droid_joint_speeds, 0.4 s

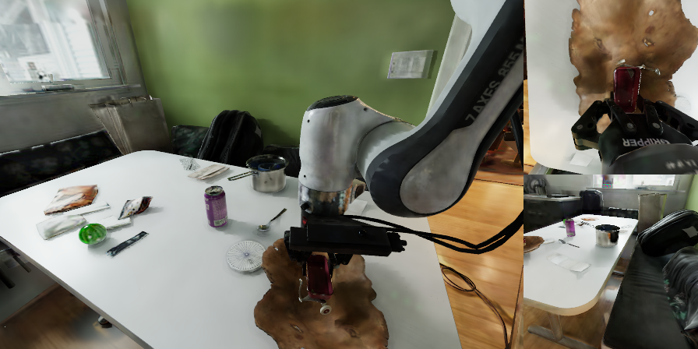R joints 18 24 12 -133 -15 156 89, 435 271 59, -2 -2 -100, 74 67 -2, 49. Camera 245 564 447, 70 -56 -43, -63 -77 -3

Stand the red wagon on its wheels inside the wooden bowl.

[0.00, 0.01, 0.00, -0.01, 0.00, 0.03, -0.01, 0.20]
